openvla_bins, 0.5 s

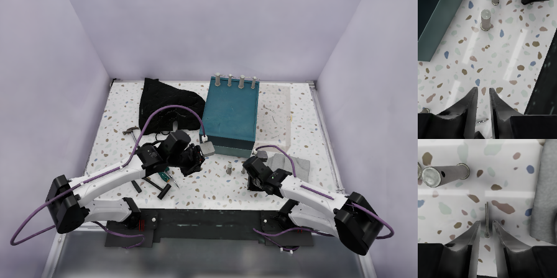R 182 192 996, -10 3 100, 99 7 9, 17. L -39 106 898, 68 15 72, 34 80 -49, 13. Camera 979, -1 -50 -87

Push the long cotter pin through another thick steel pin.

140 110 104 138 129 129 53 165 149 140 127 111 92 38
